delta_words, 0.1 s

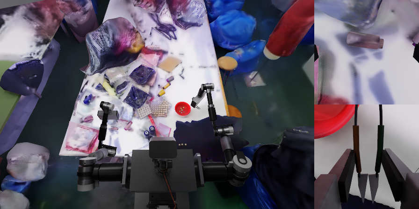R 338 1311 743, 0 100 1, 67 0 75, 23. L -417 1284 578, -3 100 1, 100 3 0, 82. Camera 1415, -2 87 50, 100 2 0

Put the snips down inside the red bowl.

R left 83 down 19 away 2 ccw 8 close 23 L right 0 tipaway 0
